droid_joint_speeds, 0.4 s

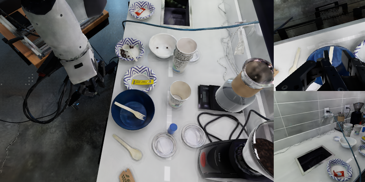R joints -13 18 -10 -100 10 123 -46, 631 -225 176, 14 6 -99, -35 94 1, 30. Camera 924 -353 723, -31 34 -89, 75 66 0

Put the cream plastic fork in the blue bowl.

[0.00, 0.00, 0.00, 0.00, 0.00, 0.00, -0.01, 0.66]
